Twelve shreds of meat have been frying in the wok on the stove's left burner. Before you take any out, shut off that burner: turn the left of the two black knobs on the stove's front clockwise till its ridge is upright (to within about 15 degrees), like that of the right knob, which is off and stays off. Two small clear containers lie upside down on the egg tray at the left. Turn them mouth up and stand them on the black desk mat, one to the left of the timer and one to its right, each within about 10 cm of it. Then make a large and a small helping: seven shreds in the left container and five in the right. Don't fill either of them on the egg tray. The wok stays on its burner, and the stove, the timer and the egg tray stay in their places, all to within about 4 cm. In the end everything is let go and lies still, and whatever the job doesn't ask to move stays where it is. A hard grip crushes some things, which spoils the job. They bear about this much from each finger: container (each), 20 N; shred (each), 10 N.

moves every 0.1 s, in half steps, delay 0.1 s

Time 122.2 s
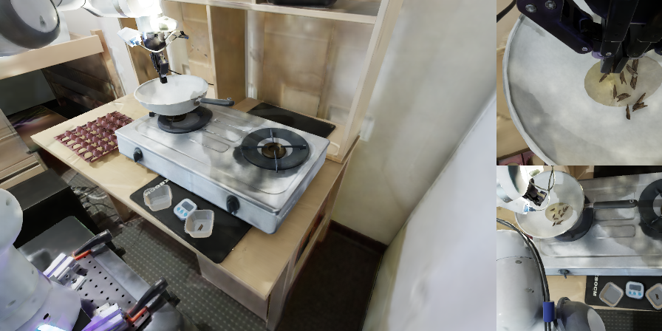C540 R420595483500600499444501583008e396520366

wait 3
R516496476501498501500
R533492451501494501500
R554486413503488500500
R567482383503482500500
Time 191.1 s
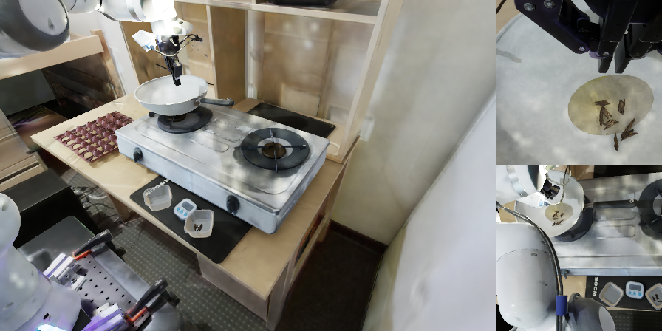C540 R433596483500600502447498585012e401520366

R506490494496506501500
R506494494496506501500
R506496494496506501500
R506496494496506501500
R506496494496506501500
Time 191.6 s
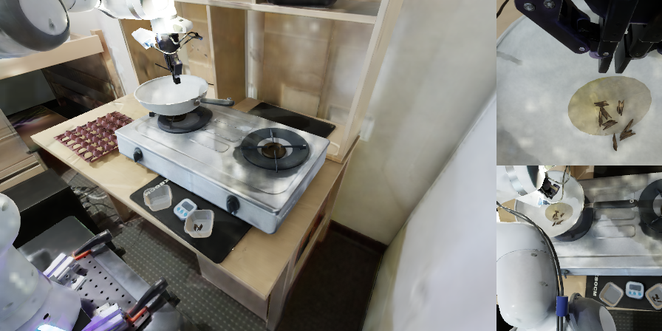C540 R433595483500600502447499585012e401520366

R504496496496506501500
R503498500
R501500504
R500504506
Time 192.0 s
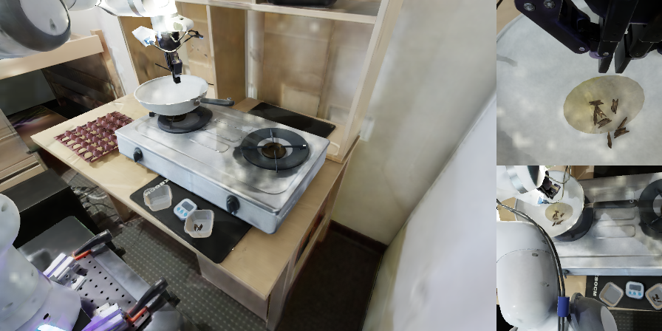C540 R433594482500600500449500586012e401521366

R500506506
R499506504
hold
hold
